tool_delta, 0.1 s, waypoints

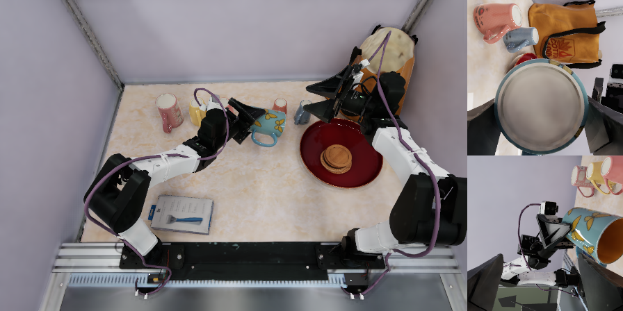R 194 549 490, -84 6 55, 12 99 8, 86. L 45 657 499, 58 24 78, 35 -94 4, 84. Camera 855, -3 87 49, 100 4 0

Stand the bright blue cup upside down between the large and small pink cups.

R475540474482493495501 L533518525497506515460
